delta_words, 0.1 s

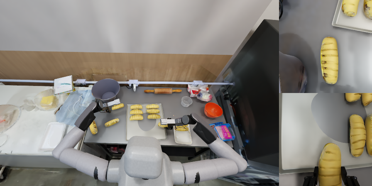R 221 937 405, -40 88 25, 2 -27 96, 43. L -285 945 578, 8 86 51, 33 46 -83, 64. Camera 1018, 0 78 62, 100 0 0

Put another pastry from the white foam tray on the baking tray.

R left 59 up 4 away 28 tipaway 1 ccw 2 tipleft 1 close 6 L open 1
